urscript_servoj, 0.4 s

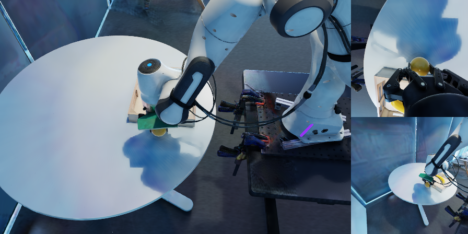R joints 21 37 -13 -122 18 155 76, 547 59 39, -3 -1 -100, 99 15 -3, 57. Camera 416 628 906, 7 -59 -80, -99 -11 0
servoj([0.3720, 0.6410, -0.2291, -2.1331, 0.3195, 2.7050, 1.3254])
rq_move(83)

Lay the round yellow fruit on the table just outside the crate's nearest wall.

servoj([0.3408, 0.6973, -0.1930, -2.0983, 0.3505, 2.7645, 1.3091])
rq_move(204)
